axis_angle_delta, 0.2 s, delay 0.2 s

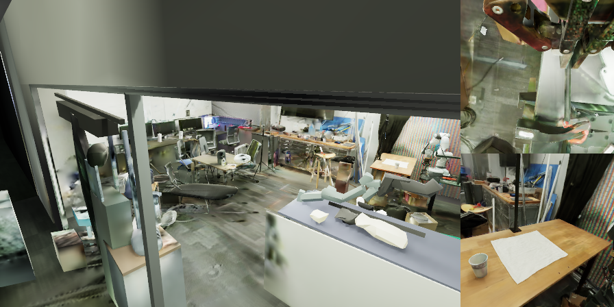R 186 -200 -32, -7 52 -85, -99 -15 0, 5. Camera 66 5241 1471, 65 -70 -29, -73 -68 0

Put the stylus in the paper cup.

position: 0.0 -1.3 8.5; rotation: -0.82 -0.15 -0.56 1.7; gripper: 0.0
